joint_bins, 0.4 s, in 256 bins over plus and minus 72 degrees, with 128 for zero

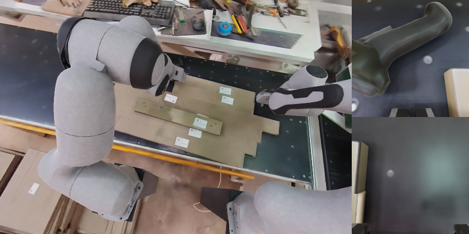R joints -33 25 21 -136 -23 158 53, 490 -353 67, -1 0 -100, 0 -100 0, 76. L joints -13 39 5 -129 5 190 35, 579 199 25, 38 -2 -92, -7 -100 0, 5. Camera 32 51 827, 37 7 -93, 21 -98 1

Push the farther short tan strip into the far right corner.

128 128 128 128 128 128 128 255 117 129 132 129 123 127 124 17
